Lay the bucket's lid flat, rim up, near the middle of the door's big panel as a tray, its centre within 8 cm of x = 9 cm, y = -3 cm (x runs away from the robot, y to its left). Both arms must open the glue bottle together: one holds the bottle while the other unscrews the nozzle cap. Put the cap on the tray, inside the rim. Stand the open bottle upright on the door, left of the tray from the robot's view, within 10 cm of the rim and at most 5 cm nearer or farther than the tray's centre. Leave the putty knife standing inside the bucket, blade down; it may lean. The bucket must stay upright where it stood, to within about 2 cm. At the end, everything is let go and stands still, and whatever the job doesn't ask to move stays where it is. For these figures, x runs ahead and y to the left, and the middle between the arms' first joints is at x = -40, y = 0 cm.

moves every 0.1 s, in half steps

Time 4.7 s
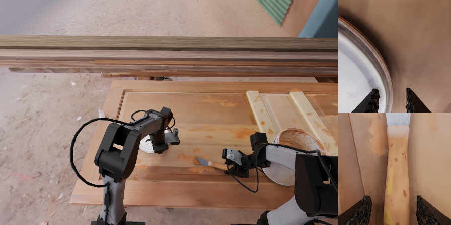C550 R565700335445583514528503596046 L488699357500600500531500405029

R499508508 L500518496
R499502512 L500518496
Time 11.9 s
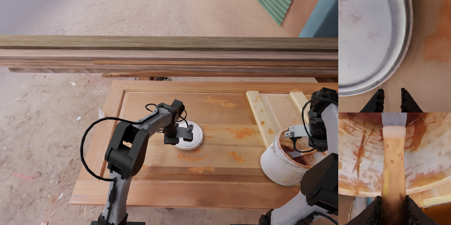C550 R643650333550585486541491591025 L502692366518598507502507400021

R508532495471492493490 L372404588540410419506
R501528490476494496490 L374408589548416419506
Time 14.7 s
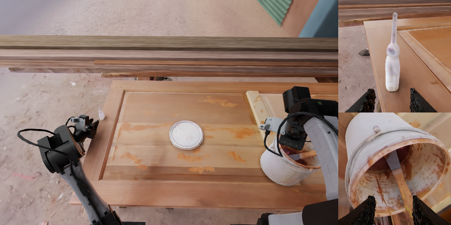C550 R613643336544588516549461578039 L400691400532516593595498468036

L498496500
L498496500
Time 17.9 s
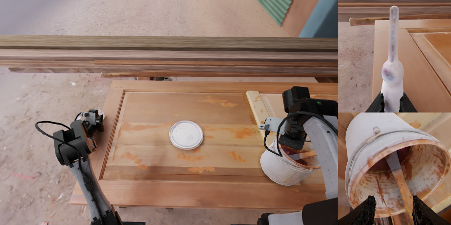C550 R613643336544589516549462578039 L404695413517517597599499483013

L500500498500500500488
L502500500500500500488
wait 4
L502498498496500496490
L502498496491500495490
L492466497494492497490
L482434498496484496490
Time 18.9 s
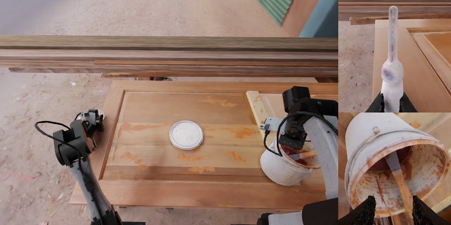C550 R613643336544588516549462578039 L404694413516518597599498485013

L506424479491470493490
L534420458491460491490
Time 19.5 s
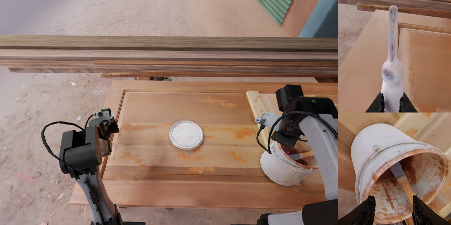C550 R605642339539590520564457563039 L427685399496532595599491507013

R328508530539600568500 L611486402481458496490
R318514533536610575500 L606486401484458500490
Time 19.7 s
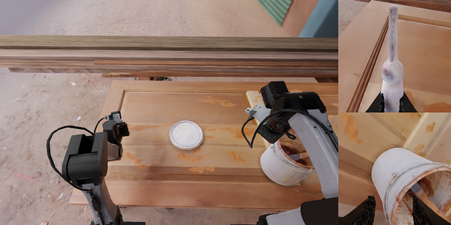C550 R591641343530592525581462545039 L440684392491537592599491514013

R318528529526620576495 L605486403490462503490
R322536524516626575495 L607484405493466507490
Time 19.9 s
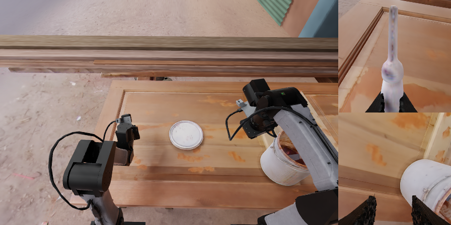C550 R577643347520594526594474520036 L453683385487539591598493518013

R327544520505632572495 L605484407501470508490
R331548519499634568500 L603482409507472509490
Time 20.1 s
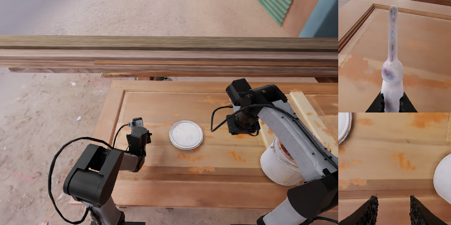C550 R564646350513596523599489492034 L466682379485539591598495519013

R337550515492638563500 L603486409513474511490
R339548515488638560500 L603488411517474512490
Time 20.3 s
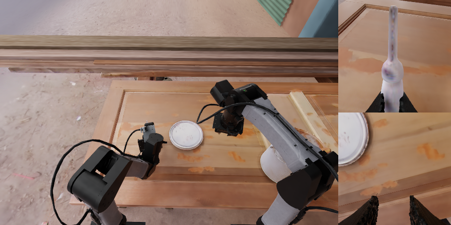C550 R552650352506598519593501463033 L478680372484535592598497519013

R340548512483638554500 L604494415523474512490
R344550508479636548500 L606508419526474513490
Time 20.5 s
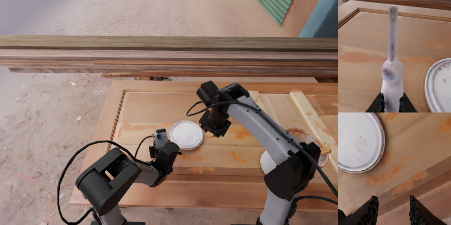C550 R540654354501599516576510436033 L491681364482531593598499519013

R353550501480612538500 L614516432525478511490
R363548498481590528500 L621510441529484507490
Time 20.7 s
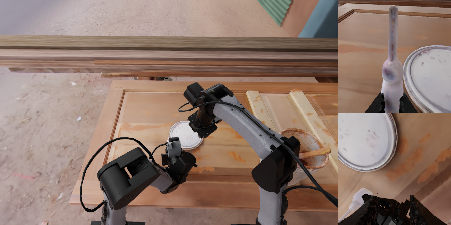C550 R531657355497599514560513421033 L500684360481527594598503519013

R391536491484556520500 L590502461526486501490
R418526486487534513500 L559504472520488500490
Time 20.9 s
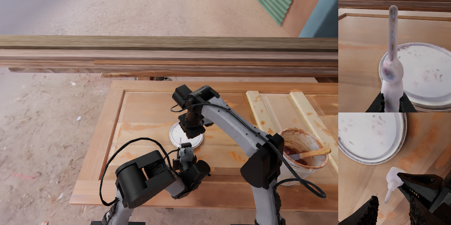C550 R520660356494599513547515413033 L512685355483522596598502517013

R458516482489520507500 L519498486514488499490
R480510484490512505500 L498494496510486499490
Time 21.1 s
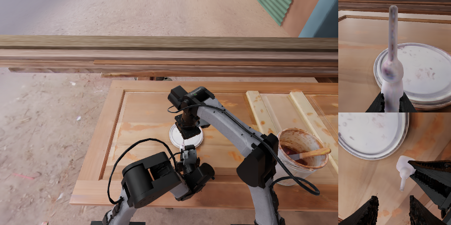C550 R516661356492599513541515410033 L515686354481518597598501519013

R490510485490508503500 L490494499506490499490
R494512483490504501500 L490496499504490500490
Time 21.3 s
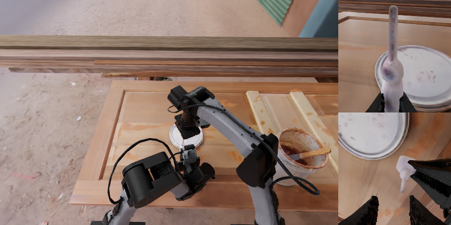C550 R516661356492599514540516410033 L515685354480517596598500520013

R494512483490504501500 L490500499502492502490
R494512483490502501500 L492500499502494502490
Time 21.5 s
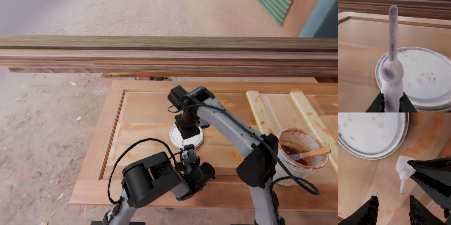C550 R516661356492599513539515409033 L515684354479516596598498522013

R494512484490502501500 L492504499500494504490
R497510486492500501500 L494506499499496506490
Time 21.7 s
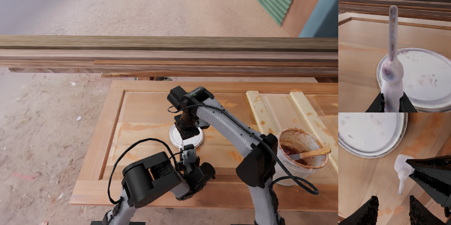C550 R515661355491599512539515409033 L515684354478516596597498523013

R501508488494500499500 L496506498
R503504492 L496506498
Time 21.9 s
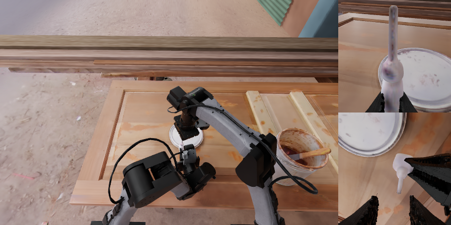C550 R515662355491599511538514409033 L514684354476516596597500524013

R505504493 L498504498
R504502496
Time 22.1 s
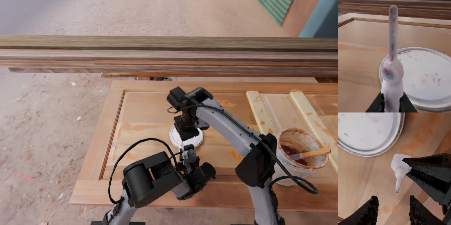C550 R515662354491599510538513409033 L514685354476516596597501524013

R504502498
hold
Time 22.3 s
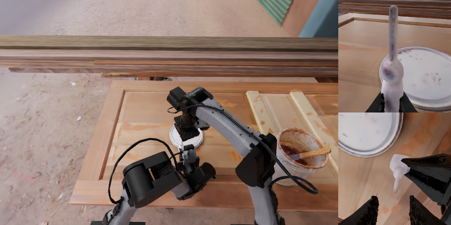C550 R515662354491599510538512408033 L514685354476516596597501524013

hold
hold
R498518502496500496500
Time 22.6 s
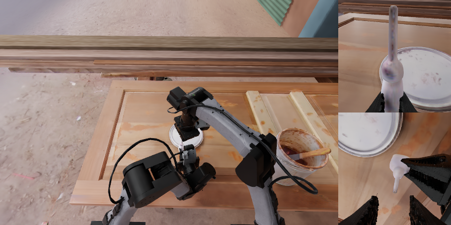C550 R515662354492599509538512408033 L514685354476516596597501524013

R494534503493500495500
R494548503491500493500
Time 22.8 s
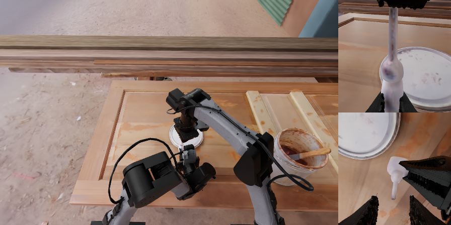C550 R515665354493599507539510408033 L514685354476516596597501524013

R494546503491500493500
R494538501493500495500
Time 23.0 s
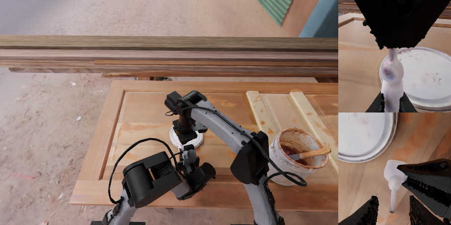C550 R515669354496600504539506408033 L514685354476516596597501524013

R496534500495500494500
R496522502
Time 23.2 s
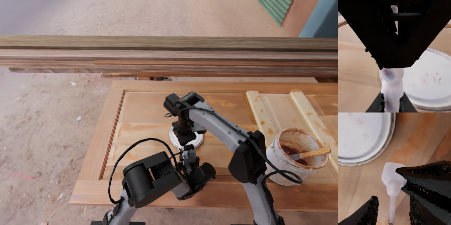C550 R514672354498600502539503408033 L514685354476516596597501524013

R498520502498500498500
R498520502498500498500
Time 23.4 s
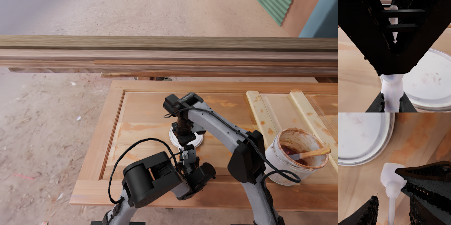C550 R514673354498600501539502408033 L514685354476516596597501524013

R500524502496500496500
R500526502
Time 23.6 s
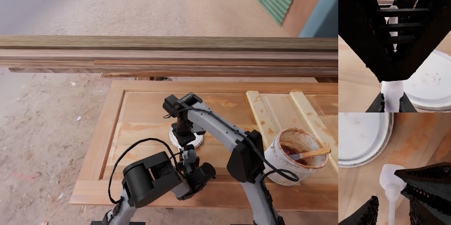C550 R514674354499600500539501408033 L514685354476516596597501524013

R500520502
R500516502
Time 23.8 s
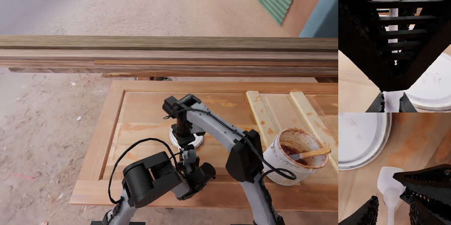C550 R515676353500600499539499408033 L514685354476516596597501524013

R498514504498500498500
R496512504
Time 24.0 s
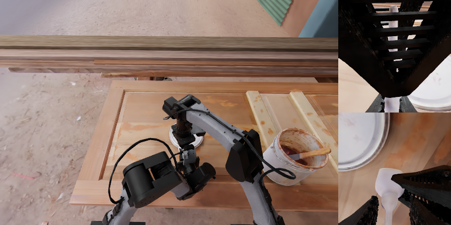C550 R515677353501600498539498408033 L514685354476516596597501524013

R497508506
R497498506
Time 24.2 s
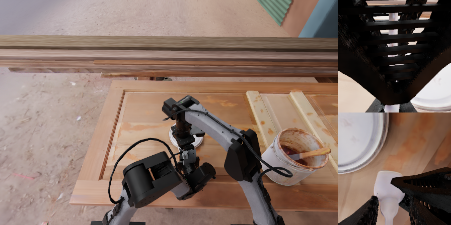C550 R515678353502600497539497408033 L514685354476516596597501524013

R497492506
R497492506
R497492506
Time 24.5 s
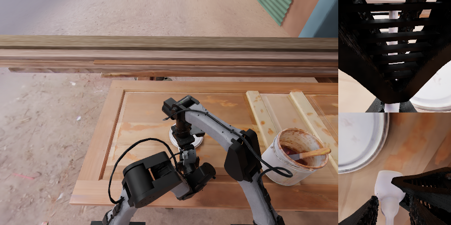C550 R515678353501600497539497408033 L514685354476516596597501524013

R496494504
R498496504
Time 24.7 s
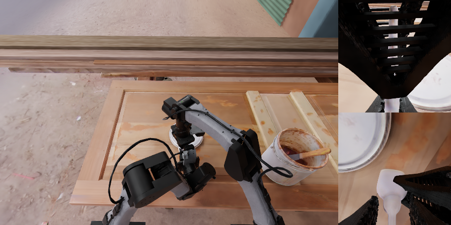C550 R514678354501600498539498408033 L514685354476516596597501524013

hold
hold
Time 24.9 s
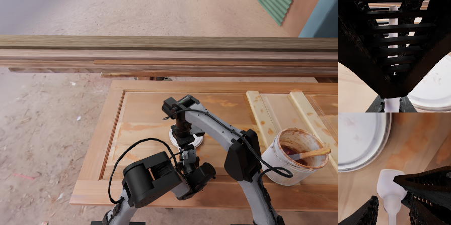C550 R514678354501600498539498408033 L514685354476516596597501524013

R500498502502500502467
R500498502502500502467
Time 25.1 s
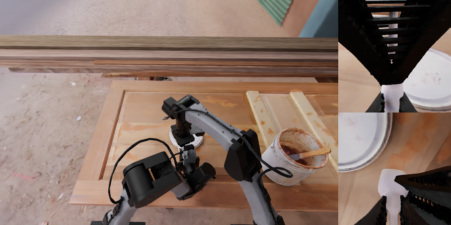C550 R514678354501600498539498408015 L514685354476516596597501524013

R500500500500500500486
R500500500500500500486
R500500500500500500486
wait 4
R500498500500458500490
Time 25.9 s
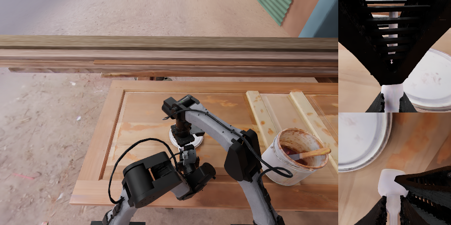C550 R514678354501600498541498409015 L514685354476516596597501524013

R500496500500418500490
R500494500500382502490
